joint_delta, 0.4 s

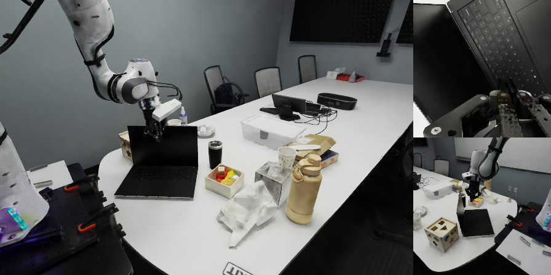R joints 1 20 12 -141 -8 170 -89, 502 147 213, 15 9 -98, -94 -30 -17, 5. Camera 128 -653 639, 56 70 -44, 77 -63 -1

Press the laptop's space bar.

R488695449509361714311495
